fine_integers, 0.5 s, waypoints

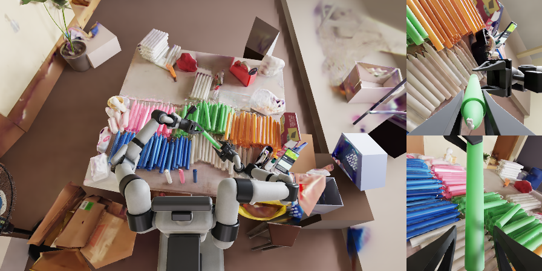R 430 -147 193, 68 71 -16, 73 -64 25, 44. L 477 -61 270, -2 -86 -51, -60 -39 69, 22. Camera -158 -49 1376, 48 -2 -88, 0 -100 2
43036,-14672,19306,-18626,-10970,-17659,4404,47724,-6113,26992,20094,-6874,3650,2193

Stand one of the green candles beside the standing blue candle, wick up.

41574,-18375,19911,-19575,-10008,-17259,4732,47623,-5421,26447,20225,-7827,3762,1158
